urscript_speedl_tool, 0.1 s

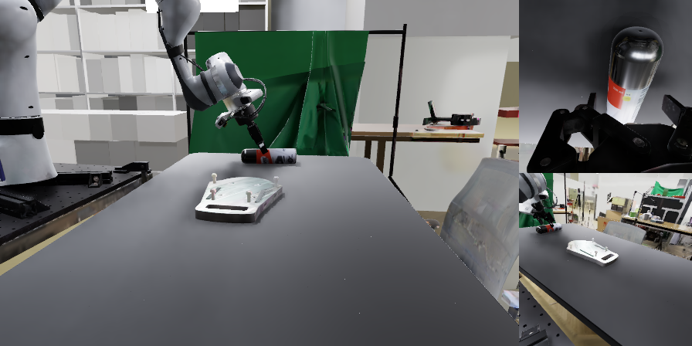R 18 226 1202, 46 89 3, -7 0 100, 88. Camera 272, 0 25 97, 100 0 0

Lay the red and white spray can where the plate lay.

speedl(in_tool([0.000, -0.004, -0.159, 0.00, 0.00, 0.00]), a=5)
rq_move(0)
